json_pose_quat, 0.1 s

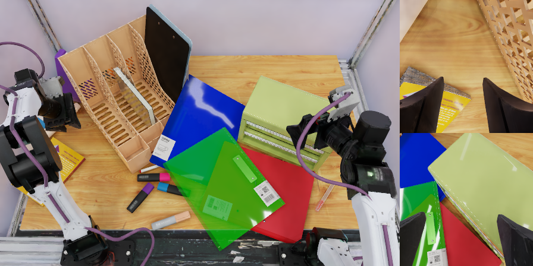R 284 -253 269, 86 42 -31, 40 -91 -12, 91. L 388 446 79, 39 -15 -91, 14 -97 22, 48. Camera -167 7 972, 51 1 -86, 2 -100 -1
{"right": {"position": [0.284, -0.253, 0.269], "rotation": [0.168, -0.798, -0.132, -0.564], "gripper": 0.091}, "left": {"position": [0.388, 0.446, 0.079], "rotation": [0.095, 0.972, 0.091, 0.193], "gripper": 0.048}}

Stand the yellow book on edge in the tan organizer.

{"right": {"rotation": [0.168, -0.797, -0.132, -0.564]}, "left": {"position": [0.399, 0.458, 0.076], "rotation": [0.063, 0.972, 0.093, 0.205]}}
